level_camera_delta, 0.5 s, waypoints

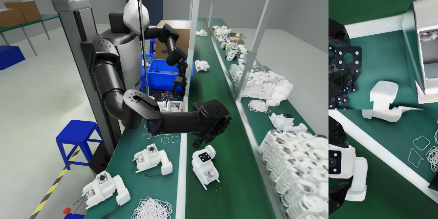R 194 662 536, -10 97 21, 86 -3 50, 64. L 109 716 1066, -10 99 0, -96 -10 27, 44. Camera 819, 0 62 78, 100 0 0

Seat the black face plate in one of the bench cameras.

R462459583552485493501 L478412423444464505493
